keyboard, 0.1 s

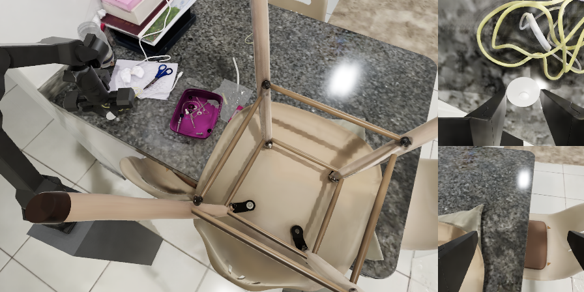R 473 371 167, 26 65 71, 94 0 -34, 86. L -337 636 439, 0 100 0, 100 0 7, 32. Camera 648, 0 89 46, 100 0 0

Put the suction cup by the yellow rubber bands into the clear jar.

L> a1 r1 x5
